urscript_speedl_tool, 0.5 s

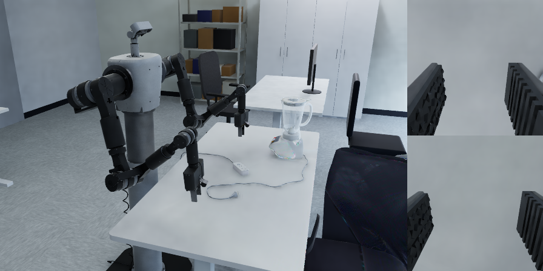R -31 769 1362, 7 100 2, -29 4 -96, 49. L 235 771 2140, 1 100 -7, -45 -6 -89, 34. Camera 903, 0 34 94, 100 0 0

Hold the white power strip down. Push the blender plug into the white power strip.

speedl(in_tool([0.062, -0.147, 0.035, 0.18, 0.37, -0.48]), a=5) # right
rq_move(107) # right
speedl(in_tool([0.036, 0.122, 0.028, -0.46, 0.38, 0.86]), a=5) # left
rq_move(255) # left
